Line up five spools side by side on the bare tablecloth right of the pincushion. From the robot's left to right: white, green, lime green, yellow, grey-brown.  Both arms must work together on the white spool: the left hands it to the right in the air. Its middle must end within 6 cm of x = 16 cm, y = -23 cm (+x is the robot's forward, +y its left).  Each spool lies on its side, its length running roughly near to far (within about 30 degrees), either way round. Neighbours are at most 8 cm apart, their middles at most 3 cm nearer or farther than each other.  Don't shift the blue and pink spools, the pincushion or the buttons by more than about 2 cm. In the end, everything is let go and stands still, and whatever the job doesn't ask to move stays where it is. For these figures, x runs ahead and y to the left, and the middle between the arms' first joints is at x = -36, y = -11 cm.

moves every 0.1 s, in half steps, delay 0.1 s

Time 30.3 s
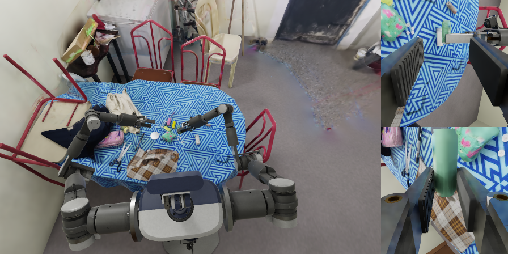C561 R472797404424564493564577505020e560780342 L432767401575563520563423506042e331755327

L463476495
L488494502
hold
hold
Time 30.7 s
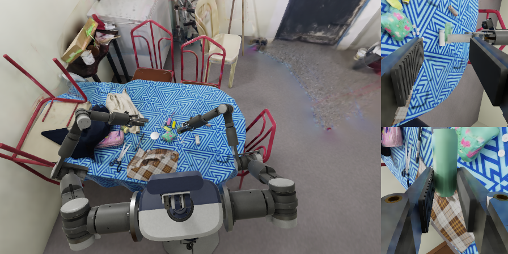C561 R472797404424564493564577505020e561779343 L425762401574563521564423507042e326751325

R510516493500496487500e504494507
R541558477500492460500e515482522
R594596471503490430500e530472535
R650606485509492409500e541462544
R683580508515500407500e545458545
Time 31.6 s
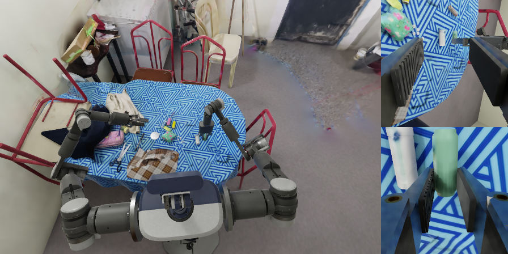C561 R515821402498600499600502508020e571769353 L425762401574563521564423507042e326751325

hold
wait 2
R500512500
R500524500
R500528500
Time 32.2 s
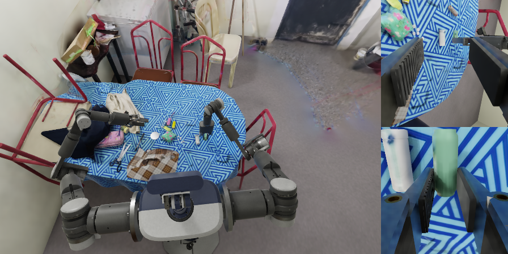C561 R515822402499600500600501508020e571769353 L425762401574563521564423507042e326751325

R502530499
R502526499
R501522497
R501518497
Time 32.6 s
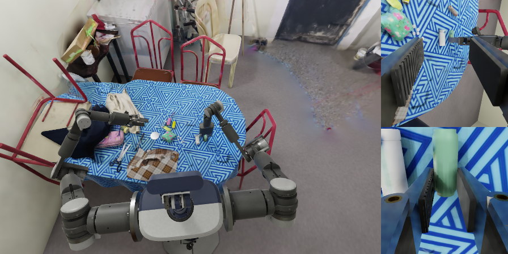C561 R515827402499600500600501508020e571771352 L425762401574563521564423507042e326751325

R501512497
R500508500
R500504500500500500519
R499502498500500500519
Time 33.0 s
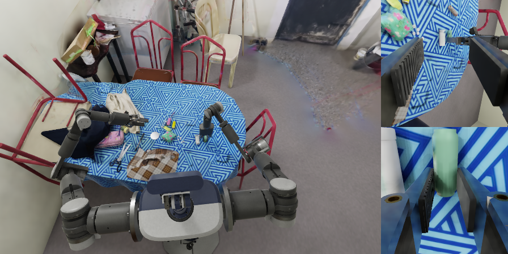C561 R516829402500600500600500508022e572772351 L425762401574563521564423507042e326751325

R500502500500500500514
hold
hold
hold
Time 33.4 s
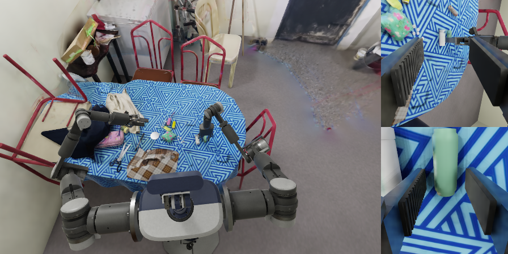C561 R516830402500600499600500508037e572772351 L425762401574563521564423507042e326751325

hold
R500474500
R498450501
R484428509505490503496
R471416513510480505500
R458412519513476507500
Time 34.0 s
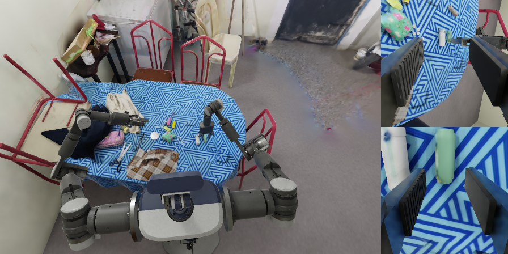C561 R515820402500600501599500513035e571768354 L425762401574563521564423507042e326751325

R452416521513474507500
R450416520513474507500
R450416520513476507500
R457428517510480505500
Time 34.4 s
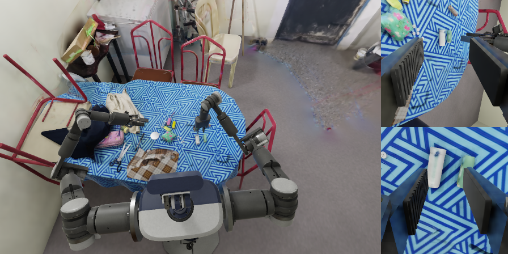C561 R505802407493599509595504531034e567760359 L425762401574563521564423507042e326751325

R467444514508484504500
R481470508503492503500
R495490504
R498498501
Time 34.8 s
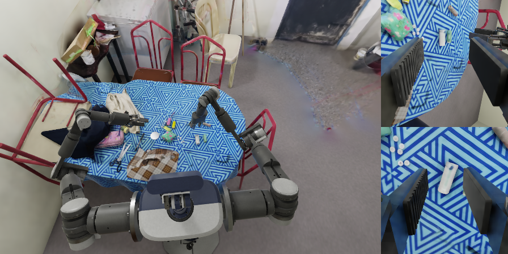C561 R499792409490599512592504540034e564754362 L425762401574563521564423507042e326751325

hold
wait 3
R491504505501496502500e496500499
R464512519504492505500e482498497
R429522535505486509500e463494495
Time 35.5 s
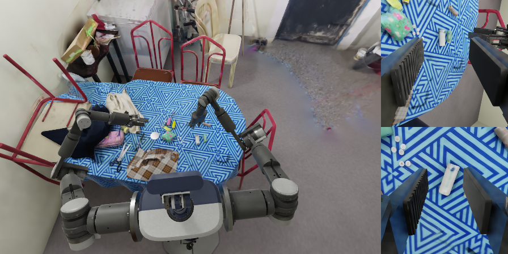C561 R499793409489599512591505542034e564754362 L425762401574563521564423507042e326751325

R401532545505478511500e447488491
R383542549507474510500e436486489
R376550547511472509500e430484484
R375556537513470508500e430484482
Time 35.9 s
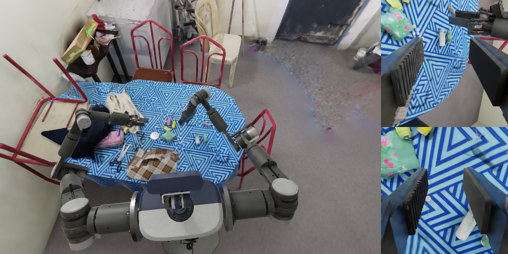C561 R480800419480597515583508555034e554753361 L425762401574563521564423507042e326751325

R384558525514468506500e433484479
R394558516514470504500e437482478
R411552504511474501500e443482480
R434540497508480500500e457486484
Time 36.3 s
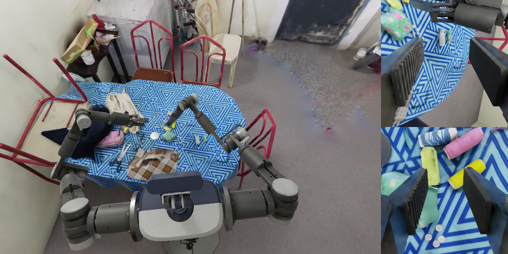C561 R454813427470593521565504576034e540749356 L425762401574563521564423507042e326751325

R458524494506488500500e476494489
R486508494e494500495
R497502497
hold
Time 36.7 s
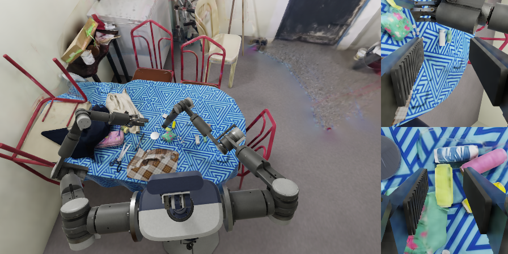C561 R447817427469592523560501580034e534747355 L425762401574563521564423506042e326751325

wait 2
R501506497
R503512497
R505514496
R503514495
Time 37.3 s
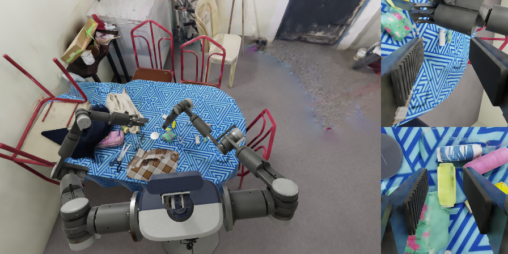C561 R446818426468592523559501580034e535748354 L425762401574563521564423506042e326751325

R503514495e513500507
R503512495500498500500e513496508
R509508503
R504508501
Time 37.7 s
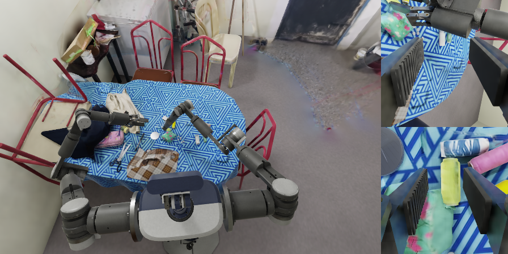C561 R447821425468592522559501581034e537749355 L425762401574563521564423506042e326751325

R501508497
R501506497
R504506499
R502506499e509494508
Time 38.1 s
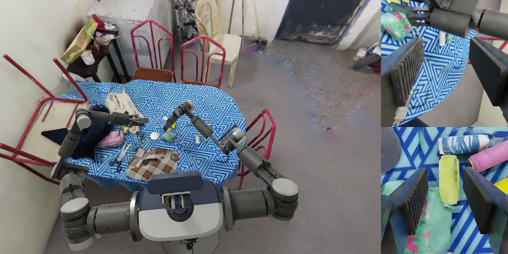C561 R447822425468592522559501581034e537750355 L425762401574563521564423506042e326751325

R502506499e509490508
R506504505
R501504502
R500504500
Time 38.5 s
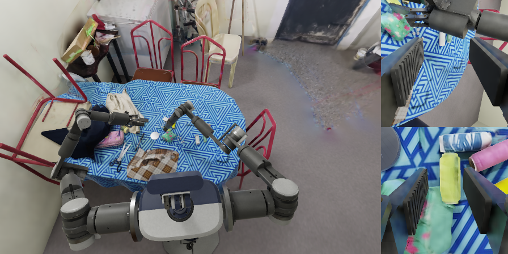C561 R447823425468592522559501581034e538749356 L425762401574563521564423506042e326751325

R500506500
R500506500
R500506500
R500504500
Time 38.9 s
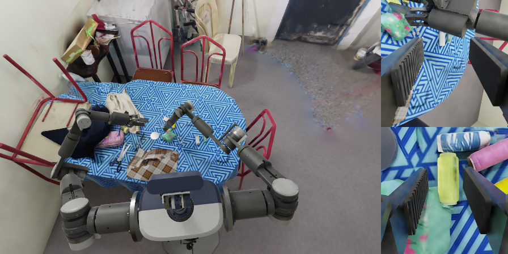C561 R447824425468592523559501581034e539749356 L425762401574563521564423506042e326751325

R500504500e504490507
R500506500e504488507
R501502504
hold
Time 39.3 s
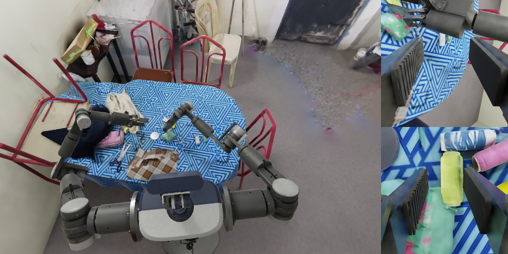C561 R447825425468592522558501581034e539748356 L425762401574563521564423506042e326751325

hold
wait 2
R501506504
R502510506
R498518507
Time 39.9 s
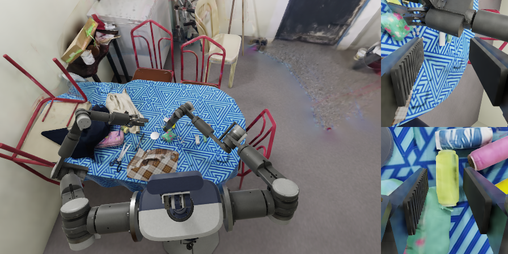C561 R448826426468592522559501581034e539748356 L425762401574563521564423506042e326751325

R494524506
R494512500498500501495
R499504498498500501495
R499502498500500500494
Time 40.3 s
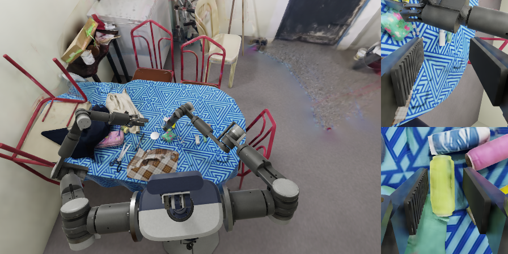C561 R447828428468592523559501581031e537746356 L425762401574563521564423506042e326751325

R499502498500500500494
R500500500500498500494
R500502500500500500494
R500500500500500500494
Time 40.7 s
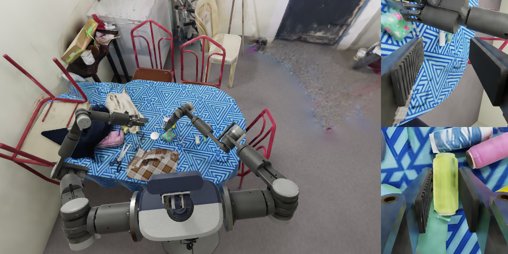C561 R447829427468592522559501581023e537747356 L425762401574563521564423506042e326751325

R500500500500500500495
R500500500500500500495
R500476500500500500507
R502452499
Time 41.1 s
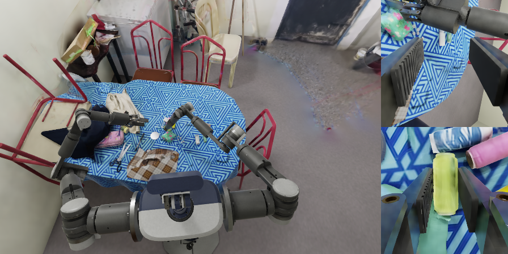C561 R447829427468592522559501581022e537747356 L425762401574563521564423506042e326751325

R515428500502510499500
R531414499502522499500
R541414498502524499500
R549418495502526499500e548490527
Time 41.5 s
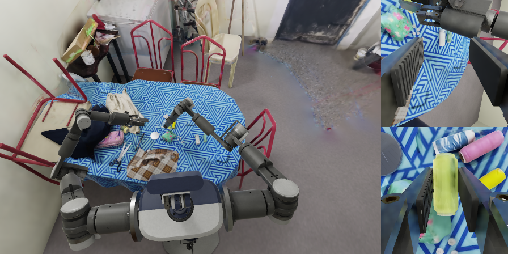C561 R450814425471592524567502574022e542746359 L425762401574563521564423506042e326751325

R553418494502526499500e548484527
R556418497504526499500
R543430497503522501500
R532444496502516499500
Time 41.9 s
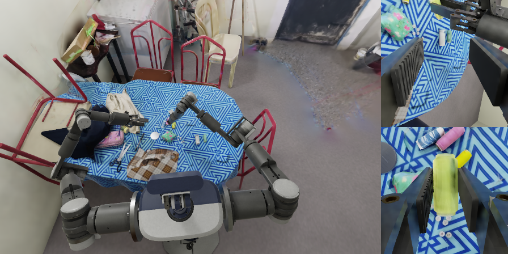C561 R461797423476592530581501559022e550744363 L425762401574563521564423506042e326751325

R519470500502510499500
R503490503
hold
hold
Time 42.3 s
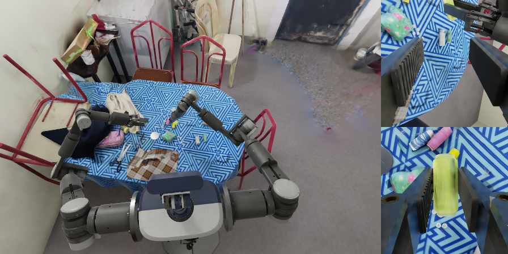C561 R464792423479592532584500554022e551743364 L425762401574563521564423506042e326751325

hold
R511504501498502501500e509504501
R537516505499510503500e532520503
R574534510501518502500e561538500
R609552508500524500500e589552497
R638566499498530501500e610562489
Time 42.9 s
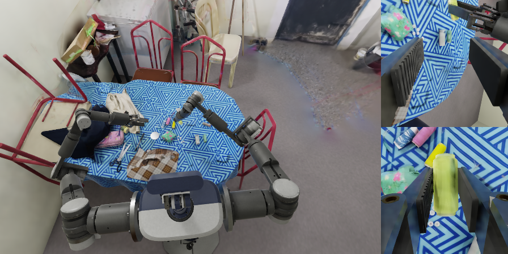C561 R474796424480592534589502546022e561748364 L425762401574563521564423506042e326751325

R652574484498532501500e625566478
R664578468499534498500e635564469
R662574454499530496500e632554459
R646566444499526496500e622544456
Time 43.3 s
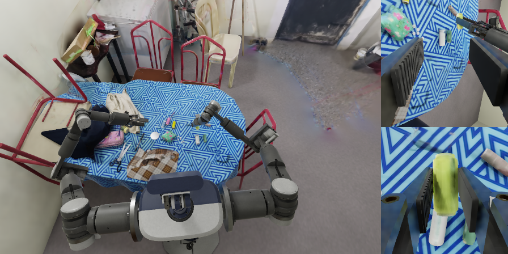C561 R505809420488592538597503523022e584760360 L425762401574563521564423506042e326751325

R627554444501522496500e605532455
R598540451501516496500e582520462
R559526467499508498500e551510476
R525512486e522504489
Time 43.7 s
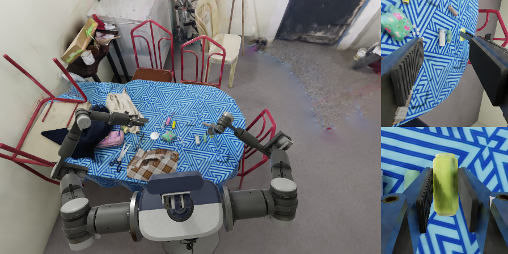C561 R527819410496592539600501509022e603766352 L425762401574563521564423506042e326751325

R507504496
hold
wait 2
R500512500
R500524500
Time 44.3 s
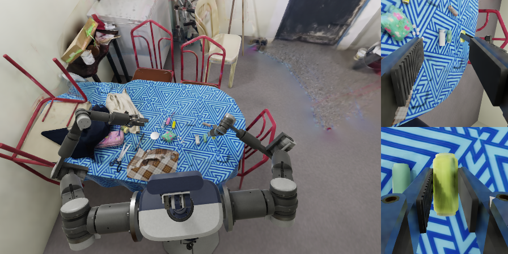C561 R529820408496592539600501508022e605766351 L425762401574563521564423506042e326751325

R501530497
R501530497e508496500
R501528497e509492503
R504520499
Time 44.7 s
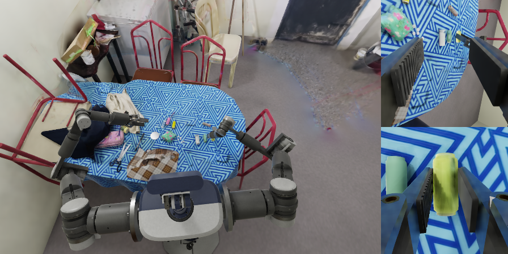C561 R529826408496592539600501508022e606767350 L425762401574563521564423506042e326751325

R503516501
R500512500
R501510497
R500504500500500500519e504488507
